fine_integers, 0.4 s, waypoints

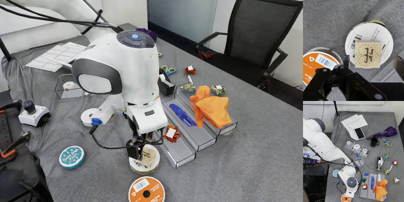R 451 -447 79, 1 0 -100, 91 41 1, 74. Camera 245 -732 572, 48 58 -66, 75 -66 -3
45140,-44742,7867,16972,26393,61,7430

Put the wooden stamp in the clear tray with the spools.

45471,-45371,4015,17033,26357,63,7474
